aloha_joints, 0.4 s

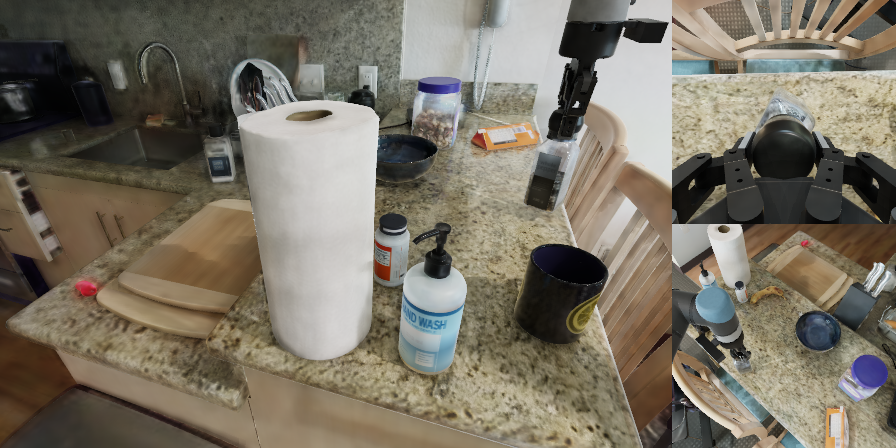R joints -196 -79 104 -114 -90 122, 553 -15 181, 0 1 -100, -68 74 1, 49. Camera 163 613 386, 77 -37 -53, -45 -89 -3
[-3.415, -1.378, 1.808, -1.995, -1.568, 2.126, 0.58]

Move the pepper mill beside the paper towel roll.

[-3.213, -1.518, 1.926, -1.980, -1.569, 2.096, 0.11]
